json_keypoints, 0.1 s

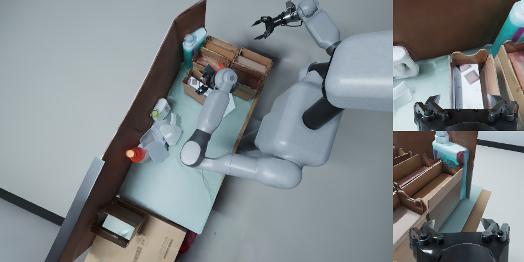R 298 -573 224, 72 38 -58, 47 -88 2, 88. L 459 -119 243, 44 -12 -89, -25 -97 1, 88. Camera 311 287 1270, 6 -15 -99, -92 -39 0
{"right": {"points": [212.2, -618.2, 294.3, 272.9, -525.6, 223.2, 324.0, -620.5, 225.0]}, "left": {"points": [406.0, -104.5, 350.2, 445.3, -171.5, 244.1, 472.2, -67.1, 242.8]}}

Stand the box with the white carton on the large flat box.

{"left": {"points": [409.2, -120.8, 349.2, 448.3, -185.2, 241.4, 473.2, -80.3, 241.6]}}
